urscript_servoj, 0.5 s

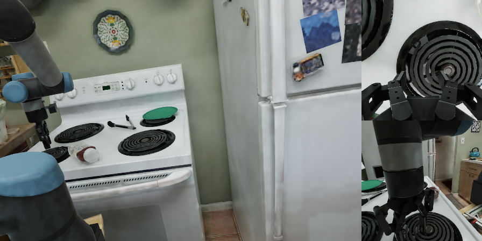R joints -169 -57 94 -124 -90 82, 594 252 46, -4 -1 -100, -95 -32 5, 54. Camera -404 -271 420, 93 -6 -35, -12 -98 -14
servoj([-2.9471, -0.9969, 1.6454, -2.1702, -1.5758, 1.4395])
rq_move(94)

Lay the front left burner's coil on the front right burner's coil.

servoj([-2.9494, -0.9833, 1.6539, -2.1895, -1.5767, 1.4352])
